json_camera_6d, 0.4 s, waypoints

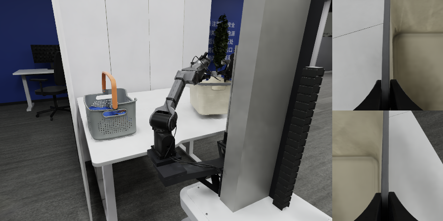R 431 -222 1401, -4 52 85, 100 -3 6, 6. L 199 -189 1321, -9 43 90, 99 -2 11, 6. Camera 474, 0 -95 -32
{"right": {"position": [0.431, -0.222, 1.401], "rotation": [-0.056, -0.852, 0.520, 0.998, -0.026, 0.064], "gripper": 0.006}, "left": {"position": [0.199, -0.189, 1.321], "rotation": [-0.063, -0.902, 0.427, 0.994, -0.018, 0.109], "gripper": 0.006}}

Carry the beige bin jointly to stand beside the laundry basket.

{"right": {"position": [0.282, -0.208, 1.352], "rotation": [-0.167, -0.851, 0.497, 0.978, -0.081, 0.190], "gripper": 0.000}, "left": {"position": [0.067, -0.169, 1.241], "rotation": [-0.150, -0.901, 0.407, 0.971, -0.058, 0.232], "gripper": 0.000}}
